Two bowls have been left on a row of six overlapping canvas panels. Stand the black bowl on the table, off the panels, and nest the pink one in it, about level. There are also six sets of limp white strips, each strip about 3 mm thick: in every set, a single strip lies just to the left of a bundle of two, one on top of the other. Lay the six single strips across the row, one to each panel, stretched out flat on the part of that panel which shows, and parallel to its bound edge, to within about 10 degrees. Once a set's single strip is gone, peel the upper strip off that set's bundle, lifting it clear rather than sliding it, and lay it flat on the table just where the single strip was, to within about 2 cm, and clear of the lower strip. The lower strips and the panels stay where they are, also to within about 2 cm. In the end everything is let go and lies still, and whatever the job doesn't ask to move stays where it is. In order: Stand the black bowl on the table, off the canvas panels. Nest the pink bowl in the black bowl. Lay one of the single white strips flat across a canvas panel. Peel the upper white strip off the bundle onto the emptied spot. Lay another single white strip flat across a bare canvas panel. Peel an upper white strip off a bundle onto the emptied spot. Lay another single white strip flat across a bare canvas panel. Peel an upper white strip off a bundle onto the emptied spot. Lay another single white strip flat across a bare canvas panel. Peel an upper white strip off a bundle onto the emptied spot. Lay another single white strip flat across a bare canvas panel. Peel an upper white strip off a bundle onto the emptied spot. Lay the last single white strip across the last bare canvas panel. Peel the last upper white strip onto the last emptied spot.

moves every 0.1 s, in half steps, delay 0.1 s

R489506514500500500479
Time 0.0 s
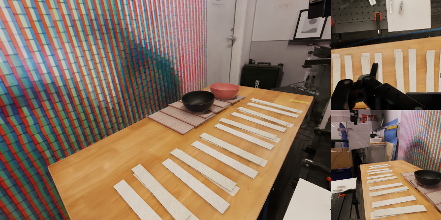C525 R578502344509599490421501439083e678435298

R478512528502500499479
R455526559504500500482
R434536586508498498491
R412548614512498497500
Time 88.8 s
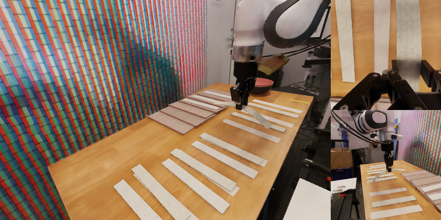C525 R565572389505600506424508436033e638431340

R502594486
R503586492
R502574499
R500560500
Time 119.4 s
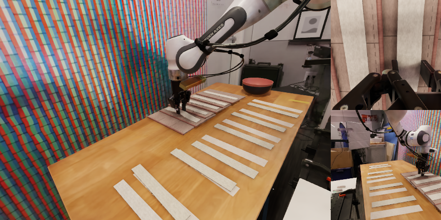C525 R510593436503600503424504435033e603478379

R496514502496496502490
R496514502496496502490
R496512502495496503490
R496508502495496503490
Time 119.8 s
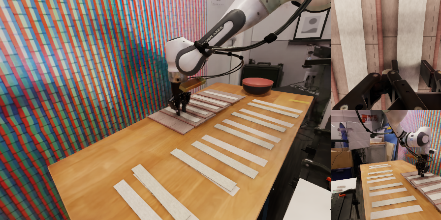C525 R510594436503600503424505435033e602479379

R496506502495496504490
R498504501497496504490
R498502501496496502490
R500502500496496502490
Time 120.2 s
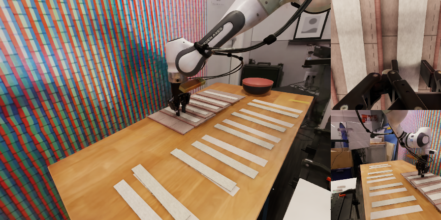C525 R510595436503600503424504435033e602480379

R500502500496496502490
hold
hold
hold
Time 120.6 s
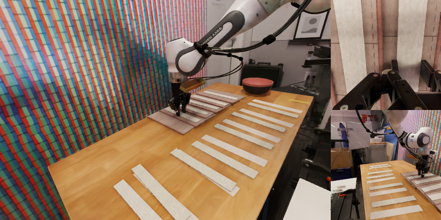C525 R510595436502600502425503434033e602480379

hold
R500500500500500500517
R500498500500500500517
R500480500500500500517
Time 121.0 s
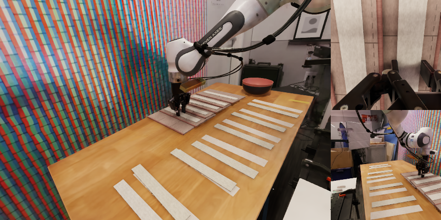C525 R510595436502600502425503434040e602480379

R500462500500500500509
R502438472
R509416443
R518428388
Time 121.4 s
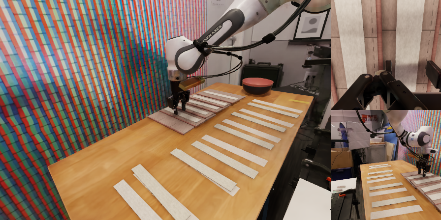C525 R508591436500600502425501434049e603477377

R534446341499500494500
R544468311500502491500
R552482299503504492500
R557486301504506494500
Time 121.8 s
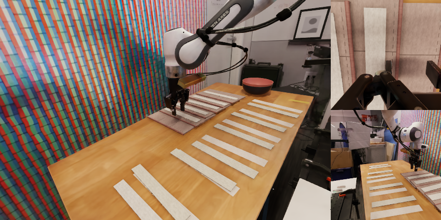C525 R506586417501600501427501432049e604468372

R560486306506506495500
R562484312508504494500
R561482315508504494500
R558482327508504494500
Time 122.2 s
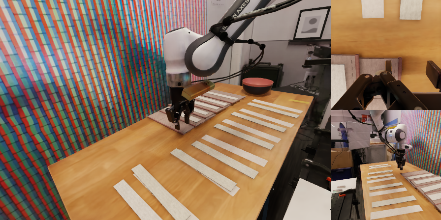C525 R509587385503600500426502432049e605458361

R553482340509504496500
R549482364511504495500
R546484381510504498500
R541488404510504498500
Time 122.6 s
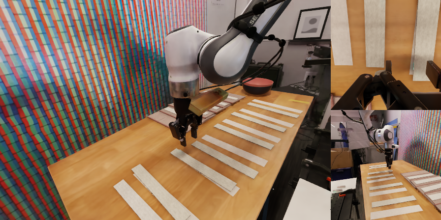C525 R512587364505600501426504432049e605453353

R538494416509504500500
R534506440509502500500
R532518454509502500500
R527526472506502499500
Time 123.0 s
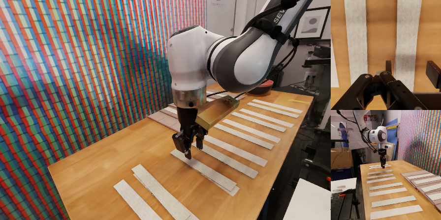C525 R514588351505600502426505432049e605451349

R524530484506504499500
R517534494506504499500
R513534499506504499500
R511532499505502502500
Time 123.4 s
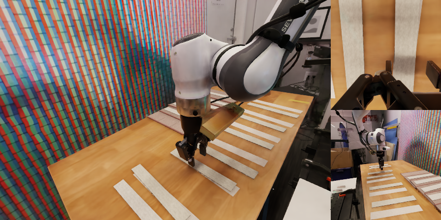C525 R516592348506600503426506433049e604452348

R508528498
R508522498
R510518498504502500500
R509514496506504499500
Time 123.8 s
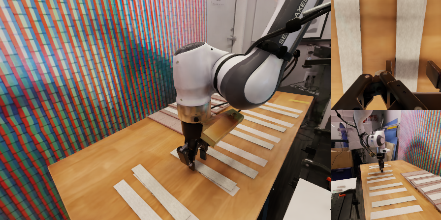C525 R516597349506600502426506432049e602454349

R507512497506504499500e494500487
R505510497506502499500
R505508497
R505506496
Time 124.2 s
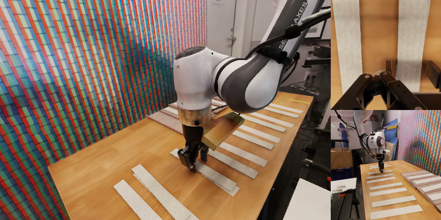C525 R517598349506600503427507432049e601454349

R503502496
hold
R504502498
R503502496
R504502498
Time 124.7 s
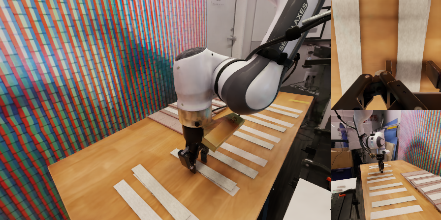C525 R517599348506600504426507433049e601455348

R504502498
R504502498
R504502498
R504502500
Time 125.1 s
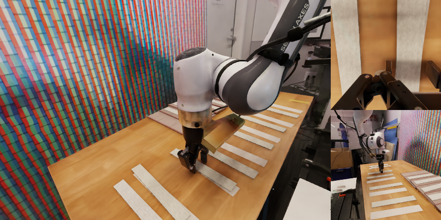C525 R517599348506600505426508433049e600455348

R504502500
R504502500
R504500500500500500460
R504500500500500500460
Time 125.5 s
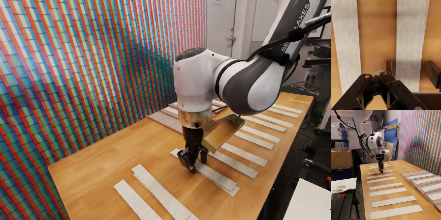C525 R517598348506600505426508433048e600455348

R507502501500500500460
R513502505499502498463
R514504507499502498468
R514504507499502498468
